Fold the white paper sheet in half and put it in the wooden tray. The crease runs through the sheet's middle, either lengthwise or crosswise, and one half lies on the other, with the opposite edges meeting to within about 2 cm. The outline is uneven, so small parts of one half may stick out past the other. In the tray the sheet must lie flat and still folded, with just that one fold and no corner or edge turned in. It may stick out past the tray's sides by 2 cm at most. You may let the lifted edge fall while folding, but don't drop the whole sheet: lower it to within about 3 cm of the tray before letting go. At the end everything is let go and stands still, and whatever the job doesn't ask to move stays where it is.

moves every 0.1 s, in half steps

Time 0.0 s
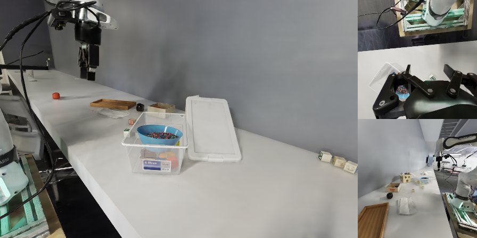C519 R427526397492599487436505576088e331460345

R498508529502494499492
R499514558502488499492
R499522586504484500493
R497522580504486500500
R498524582504486500491
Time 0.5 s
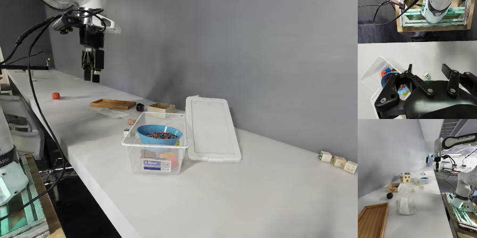C519 R427529406494599487430505571079e334458345

R499522586504488500491
R498522598506486499493
R498516582504488500500
R499516583505488501492
R501516590505488501492
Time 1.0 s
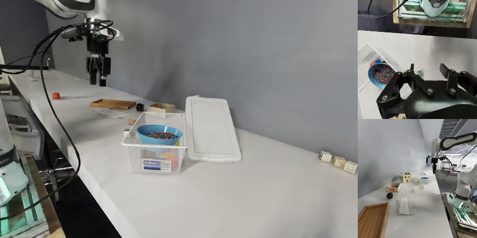C519 R426533420496599489423504564067e340455349

R500516601507486500492
R500512585504488500500
R501514587504488500491
R502516591505488501491
R500520601507484500493
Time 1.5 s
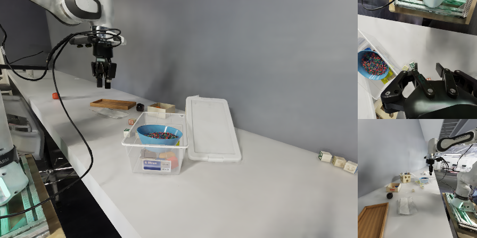C519 R426537434497600491418503557054e346452355

R500516585505488501500
R501520587505486501491
R502522591505484501491
R502526600508482502491
R499520583506484503500
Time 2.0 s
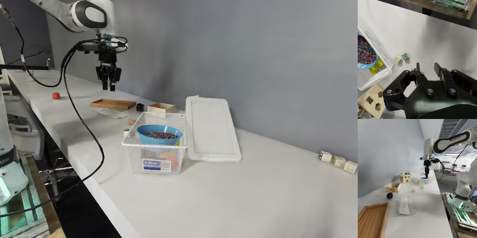C519 R426542449499600493413503549045e353450362

R500524585505484501500
R501528587505484501500
R500532597505482501500
R500526581505486504500
R499530583505488504500
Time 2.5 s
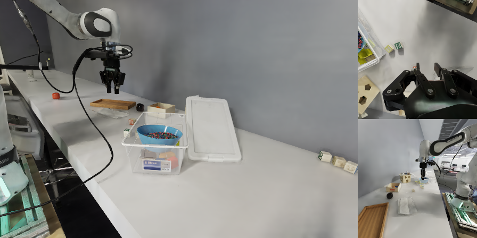C519 R425548462500600494409502541045e360449371

R501534587506488503500
R500538597506486503500
R500532581505488501500
R498536582504488502500
R501540582505488501500
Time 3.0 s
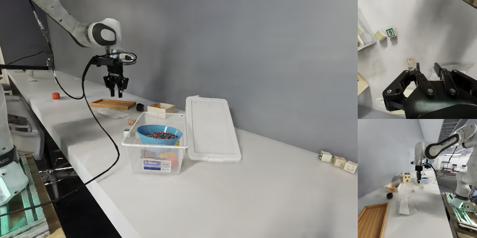C519 R425555475500600495407501536045e367450381

R501546590505488501500
R502538575505488501500
R503542577504488502500
R505544580504488502500
R505548585504486500500
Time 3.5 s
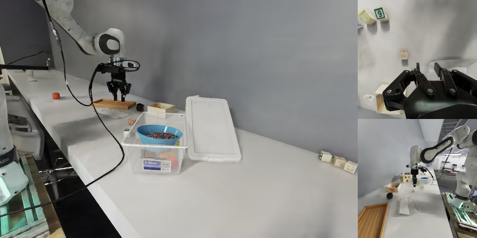C519 R424564487499600497405500530045e373453391

R503540574504488500500
R504538567504488500500
R506530559503490498500
R508524553503490498500
R509520548502490496500
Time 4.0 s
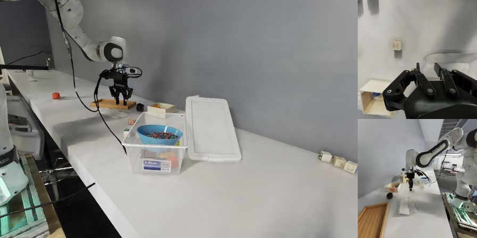C519 R424571497498600499403498526045e378456400

R509516541501490497500
R508514534501492497500
R509510532501492497500
R510508529502492496500
R509508527502492496500
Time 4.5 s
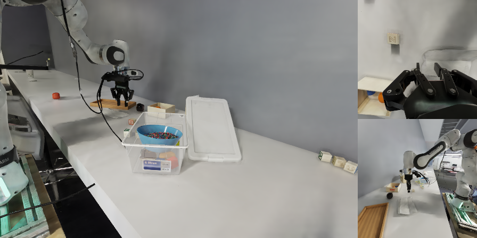C519 R424574502498600499403498523045e380459404

R508508526502494496500
R507506521502494496500
R508502518502494496500
R508500514501494497500
R509496511501496497500
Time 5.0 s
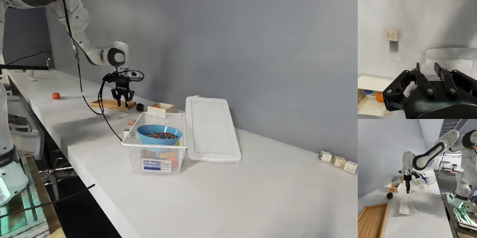C519 R424576504498600500403498522045e381459405

R508496509500496496500
R507496508
R504496507
R502498503
hold
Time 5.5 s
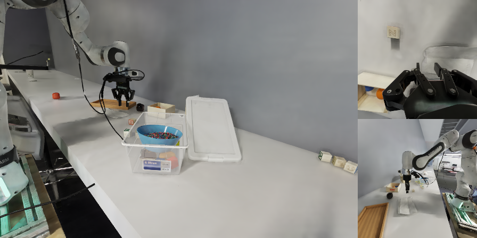C519 R425575505500600500402500521045e381460406

hold
hold
hold
R497528499
R496550500
R494566501
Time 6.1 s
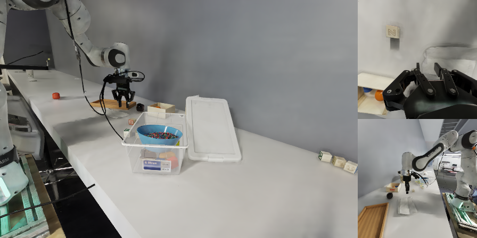C519 R425578505500600499402500520045e382461407

R493564500503502501500
R492558498
R493544495
R494534494
R494526494
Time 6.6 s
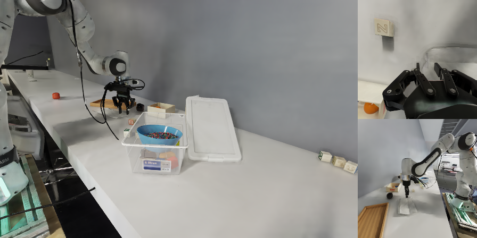C519 R424588506499600499402499519045e384464411

R494524494
R495518491
R495518491
R495518491501506497500
R495520491501506497500
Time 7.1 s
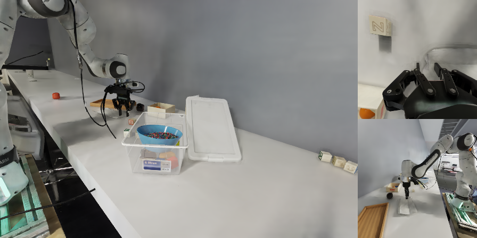C519 R424591506499600500402499519045e385465412

R495516491501506497500
R497510490
R497508490
R497508490
R497508490
R497508490
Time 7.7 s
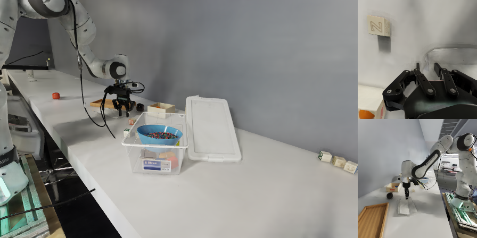C519 R424592506499600500402499520045e385465413

R497508490
R497508490
R497508490
R497508490
R497508490
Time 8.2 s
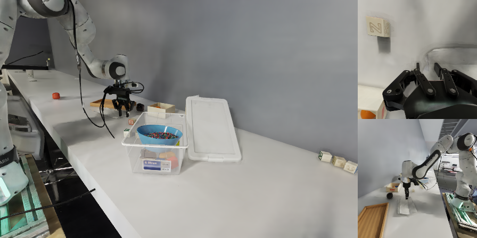C519 R424592506500600500402500521045e385465412

R497508490
R497508490
R497504490498500501490
R497500490498500501490
R497502490498500501460
R502504487498502501466
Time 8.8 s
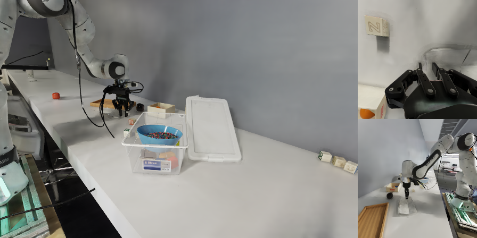C519 R423591507500600501402500521029e384464412

R502504487498502501467
R499508487497500502477
R495508487497500502486
R494506490497500502492
R494506490497500502492
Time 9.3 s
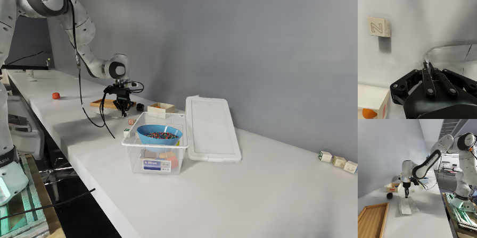C519 R424591506500600501402500522009e384464412

R494506490498500501492
R494504490
R495504491
R495504491
R495504491
R495504491
R495504491
R495504491
R495504491
R495504491
R495504491
R495504491
R495504491
R495504491
R495504491
R495504491
R495504491
R495504491
R497490490495488491492
R498478489494476481492
R497464490493466472492
R495452491495464468492
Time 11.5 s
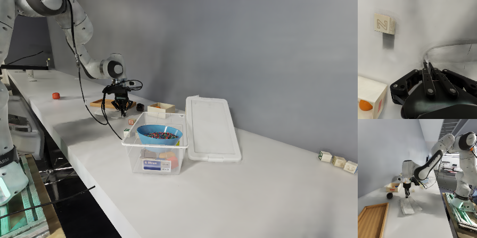C519 R423590505509600498401509510009e382463412

R493440492499462466492
R494430497504462463492
R493424495507462464492
R490422494509462463492
R488424491511462464492
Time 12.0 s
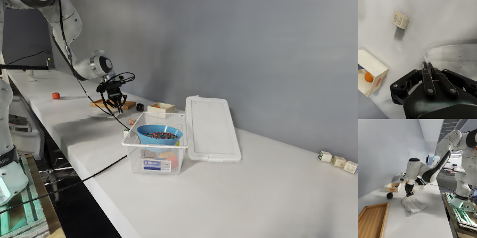C519 R420584505531595502406531484009e376459407

R485424490512462465492
R479418487514474460492
R473412485517486453492
R464408486521494451492
R459406484520500450492
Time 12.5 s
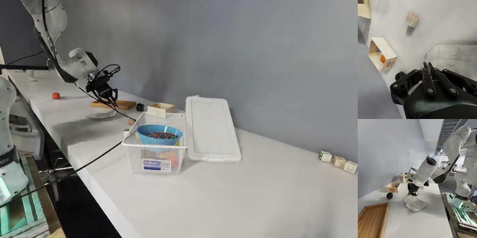C519 R414575503553584515421555473009e369454398

R457408481520502450492
R455410482519504448492
R451420482519504452492
R448426481516504456492
R446438482513504467492
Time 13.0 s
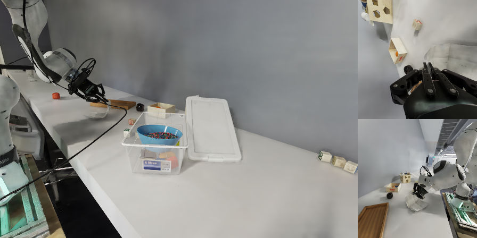C519 R402568498573565521439576478009e363452392

R446448482512504477492
R445458485510504485492
R445466485507504489492
R444476483507504492492
R442486483506506494492
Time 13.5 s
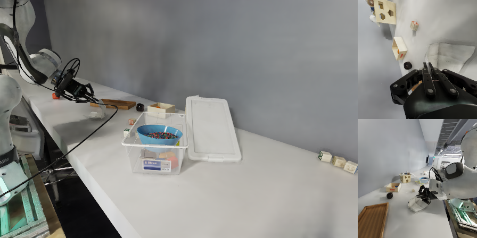C519 R389568495577559524444581480009e359452391

R446508482504506495492
R453524486503508498492
R460534491503508498492
R476522498502508499492
R484520504501508497492
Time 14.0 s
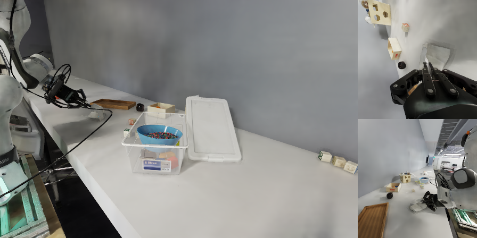C519 R381575491577559524444581480009e358453395

R490514510502506496492
R491510512504506495492
R491506517504506495492
R491500521504504495492
R493496525506504494492
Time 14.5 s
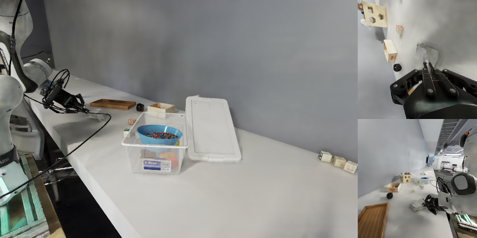C519 R379582488577560522443580480009e358454399

R495494528506502494492
R495492528506502494492
R494494529506502494492
R496488530506504494492
R497482532506504494492
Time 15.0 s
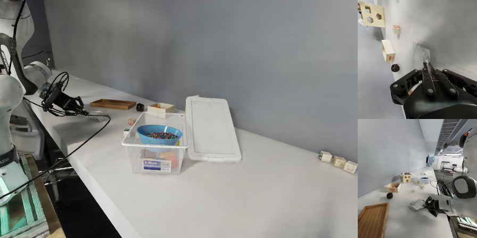C519 R378585487577560522443580480009e358455401

R500478532506502494492
R500476532506502494492
R499474531506502494492
R499478526504502495492
R498488517
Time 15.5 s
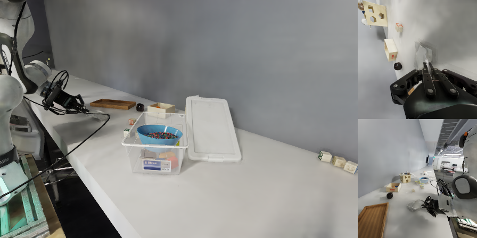C519 R378582491578558523445582483009e358456402

R501496509
hold
hold
R502500496
hold
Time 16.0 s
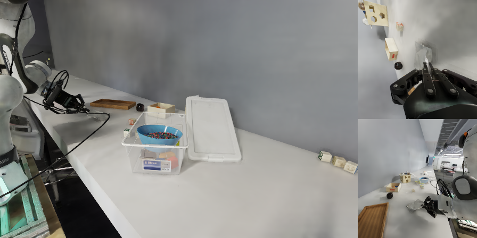C519 R377582492578558523445582483009e358456403

hold
hold
hold
hold
hold
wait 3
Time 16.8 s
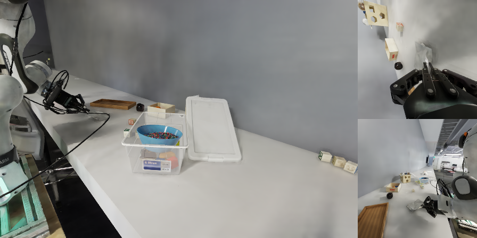C519 R378582492579558523445582483009e358456403

hold
hold
hold
hold
R499498498500500500522
R499498498500500500522
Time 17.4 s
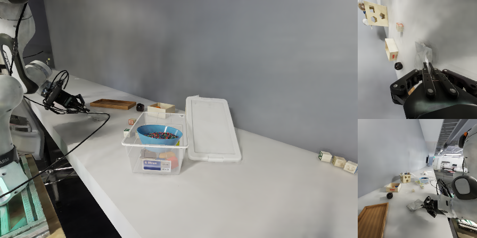C519 R378582492579557523445582483013e358456403

R499498498500500500522
R499500498500500500513
R499500498500500500505
hold
hold
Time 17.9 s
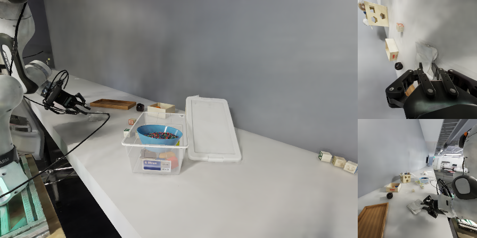C519 R378582491579557523445582483031e358456403

hold
hold
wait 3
R482482492
R464462481
R470462480505514509505
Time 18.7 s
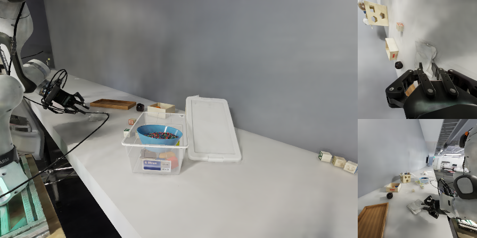C519 R375580491578558523444582484031e357455401

R483468478509528516505
R499480482513540523500
R507490489515546526500
R513496495516550528500
R516500500517550529500
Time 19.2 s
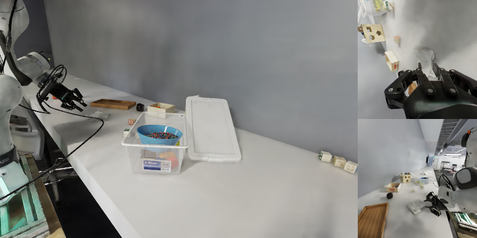C519 R375576487574566510433574503036e357453396

R518502503520550530500
R516504504521550532500
R515504505521550532500
R514502504521550532500
R514502504521550532500
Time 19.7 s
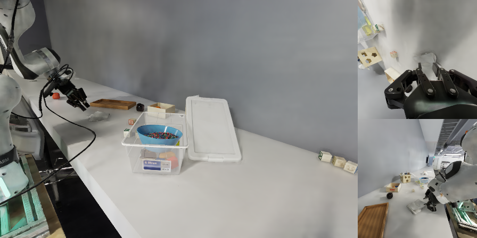C519 R379576485563578497427561531036e359453394

R514502504522550531500
R515500505522550531500
R515500505522550531500
R515498505522550531500
R515498505521552532500
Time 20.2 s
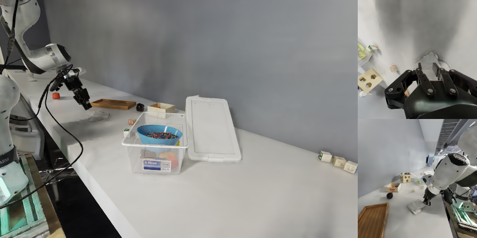C519 R382575484546588490431543558036e361452391

R515498505520552530500
R516500504521552529500
R515500505521550529500
R516500504521550529500
R516500500521552529500
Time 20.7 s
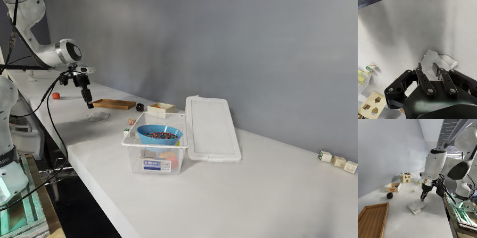C519 R386574484527596490446524581036e363451388

R517500497521552529500
R511500498516538521500
R511500498515536519505
R509502499514538520505
R506502499513534518500
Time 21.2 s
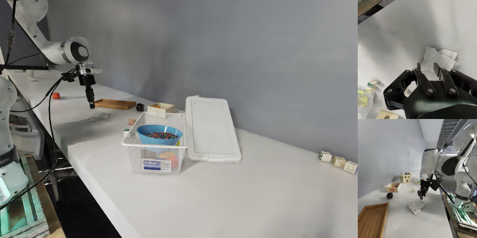C519 R388574483512599493463511592041e363450385

R512502500514536520500
R513500499516540521500
R512500500515536519500
R509500499510526513500
R504502500507516508500
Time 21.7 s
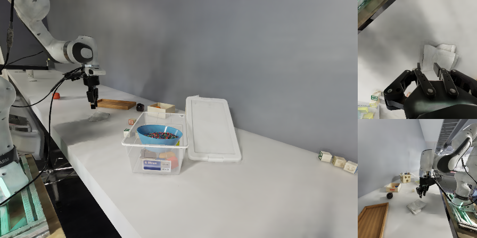C519 R390573483501600498479502598041e364450383

R499502503505510504500
R499504505504508502500
R499504505504508502500
R500504504502506503500
hold
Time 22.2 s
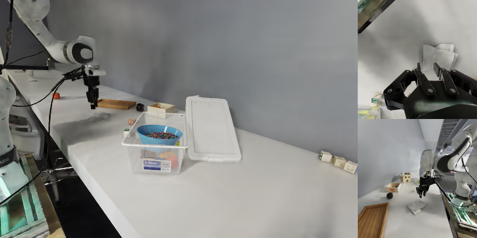C519 R390573483500600500482500598041e364450382

hold
R498502504
R497502502
R497502502
hold
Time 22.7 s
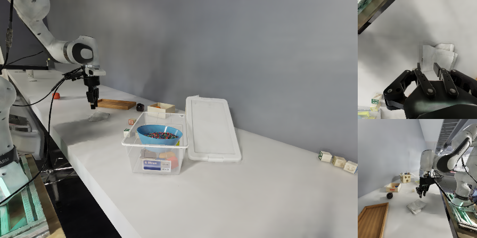C519 R390573483499600500483500599041e364450383

hold
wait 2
R503530501
R504552500500498500500
R504568500
R504564500
